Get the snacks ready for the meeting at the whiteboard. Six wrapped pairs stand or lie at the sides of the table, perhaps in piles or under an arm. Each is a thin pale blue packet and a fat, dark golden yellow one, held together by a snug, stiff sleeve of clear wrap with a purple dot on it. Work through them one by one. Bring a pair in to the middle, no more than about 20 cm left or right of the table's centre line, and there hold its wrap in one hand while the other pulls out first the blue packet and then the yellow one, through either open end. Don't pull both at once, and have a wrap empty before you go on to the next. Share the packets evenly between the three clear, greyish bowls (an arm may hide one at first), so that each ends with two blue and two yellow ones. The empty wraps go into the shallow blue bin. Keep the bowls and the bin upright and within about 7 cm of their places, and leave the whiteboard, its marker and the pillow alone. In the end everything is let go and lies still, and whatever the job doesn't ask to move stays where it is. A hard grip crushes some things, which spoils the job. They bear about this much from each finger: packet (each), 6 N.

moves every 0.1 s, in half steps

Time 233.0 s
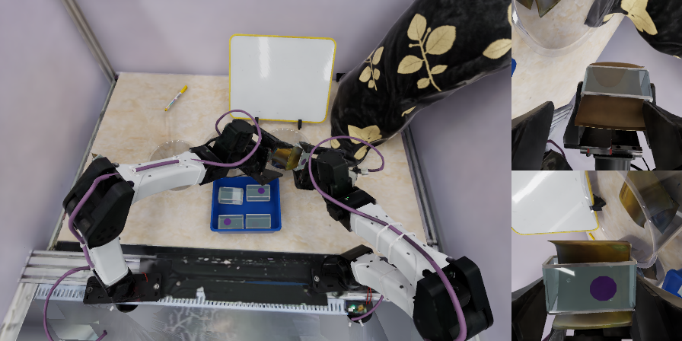C561 R530681363489553584480582446075 L519682359569557544531421553086

L517476515512492495500
L517478515512492495500
L517478515512492495500
L515480513512492495500
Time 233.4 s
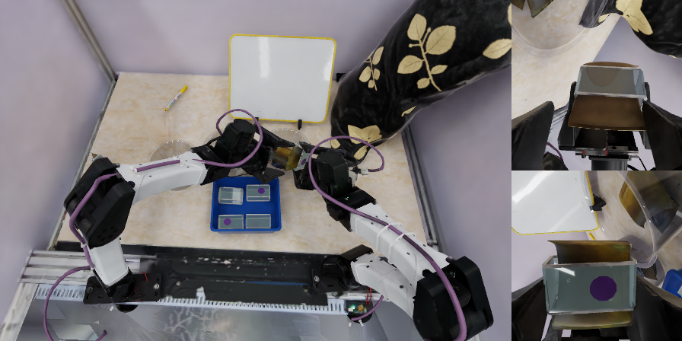C561 R530681363489553584480582446075 L521680360569555547529420552086

L509486512508494498500
L502492508506496498500
L498498506
hold
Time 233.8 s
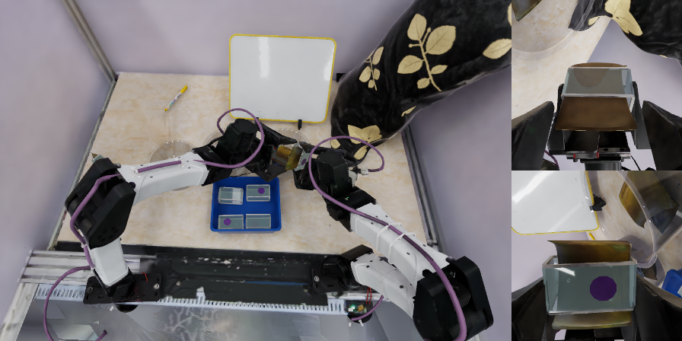C561 R530681363489553584480582446075 L522678361569552550527417549086

L498504500
L498506498
L498506498
L498506498
L498506498
L498506498
L498506498
L498506498
L498506498
L498506498
L498504498
L498504496
L498504496
L498504496
L500504498
L502504496
L506504494
L510502492498500498500
L514502489
L517500485
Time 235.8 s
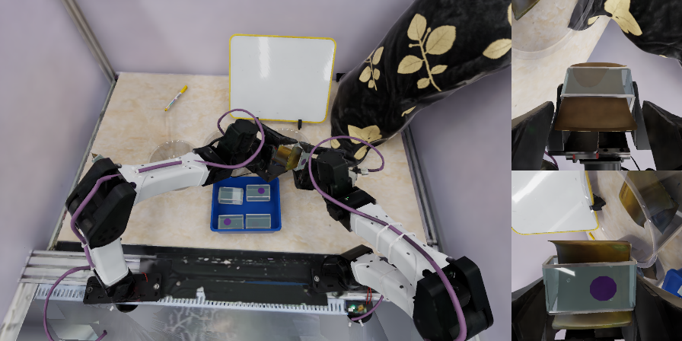C561 R529681363489553584480581446075 L522679361569552550527417550086

L515498487
L514496489
L512496493
L508494498
